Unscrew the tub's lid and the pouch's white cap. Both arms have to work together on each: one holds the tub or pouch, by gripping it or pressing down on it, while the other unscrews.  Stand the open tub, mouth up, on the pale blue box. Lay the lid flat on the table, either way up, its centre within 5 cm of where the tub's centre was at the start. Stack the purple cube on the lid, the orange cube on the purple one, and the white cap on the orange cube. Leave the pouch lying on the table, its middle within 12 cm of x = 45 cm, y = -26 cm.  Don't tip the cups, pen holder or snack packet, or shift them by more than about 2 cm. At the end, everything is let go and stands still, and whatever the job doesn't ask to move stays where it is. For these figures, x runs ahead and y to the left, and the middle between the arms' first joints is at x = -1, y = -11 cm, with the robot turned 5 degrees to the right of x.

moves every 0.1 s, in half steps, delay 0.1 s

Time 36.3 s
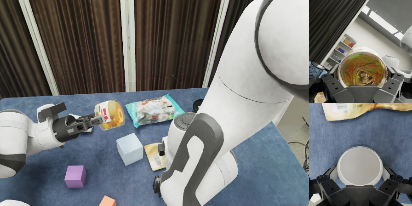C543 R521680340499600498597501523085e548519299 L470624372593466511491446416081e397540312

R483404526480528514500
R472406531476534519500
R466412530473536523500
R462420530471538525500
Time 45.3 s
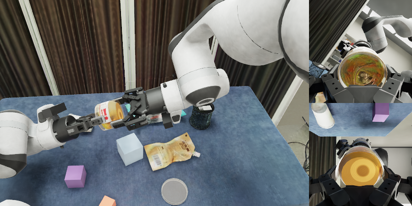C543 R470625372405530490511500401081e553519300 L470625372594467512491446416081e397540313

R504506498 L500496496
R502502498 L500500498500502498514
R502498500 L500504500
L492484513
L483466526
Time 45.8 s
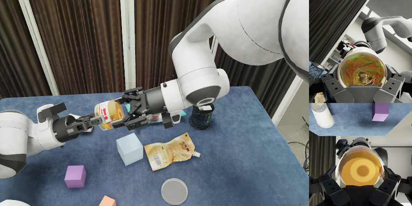C543 R470624372405530489512500401081e553519300 L470624372593465511490446416084e397540312

R501498508 L475460543
R501496512 L468454553497498508500
R501494512 L452476547497496512500
R495482507 L439504543494494515500
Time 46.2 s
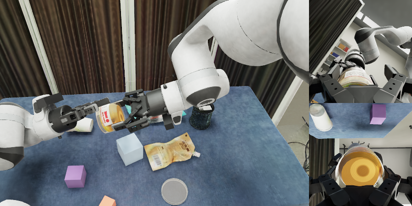C543 R471627371406532488512499401081e553519300 L467613375591459507484449415085e398538311

R513470510 L422536529495494524500
R533462510504502498490 L409560518497494530500
R537474508504502484490 L409572504501498544500
R536484502503504470490 L412570498506500555500
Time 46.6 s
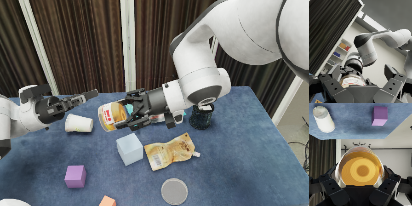C543 R474627374407534489511499401081e553519300 L456611377593464507487450414085e399535307

R523494497503504458490 L416566494509502563500
R509498491504506450490 L422562497512502572500
R500502486506506448490 L422564497515502576500
R494504485506506446490 L420564497515502576500
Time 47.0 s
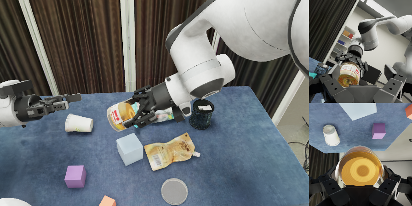C543 R479630376415552491508497400081e553517296 L447613374598482502493453412085e401531303

R496508483506504446490 L416566496518502575500
R500512484504506446490 L412568498520500575500
R503512488504506446490 L407570499522500573500
R503512490506508448490 L403568499522500573500
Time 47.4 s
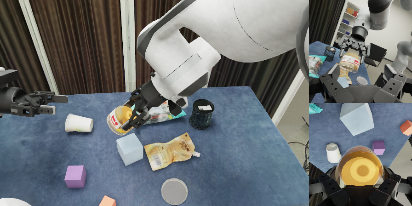C543 R479635376436577493505495400081e551516291 L437615370599513497502461408085e408524296

R503512492506508448490 L402566499522500571500
R501512494506506448490 L400562498522500571500
R501514494506506448490 L398560498524500571500
R496516498506506450490 L396558496524500573500
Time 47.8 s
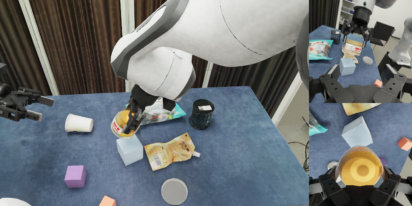C543 R481638376458591496501496400081e549516291 L428618368593536496507469405085e414520290

R494520501506508452490 L396558494524502573500
R492526503506508452490 L396556492524502571500
R490534503503506456490 L396552492524502569500
R488538503500504464490 L400548494525502565500
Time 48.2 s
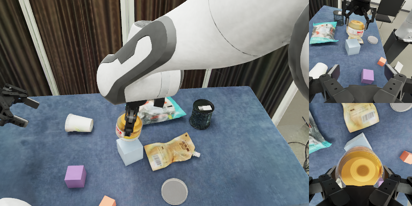C543 R483641376484599500497500400081e547517292 L418621365580559497511480402085e421516285

R490532503499502474490 L412542496522500557500
R491532505498502484490 L422538499519500548500
R494528503499502492490 L429536502515500542500
R494524501 L433534506514500538500
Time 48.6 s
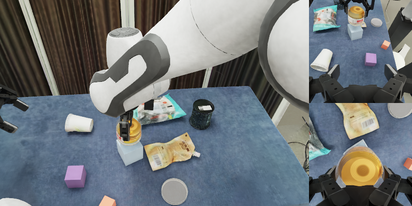C543 R482647376498600500495500400081e545519298 L411623363568574500511489401085e427514280

R494520501 L437532509514500536500
R490516501 L438530511512498534500
R488516501 L438528511512498532500
R488516501 L438528511512498532500
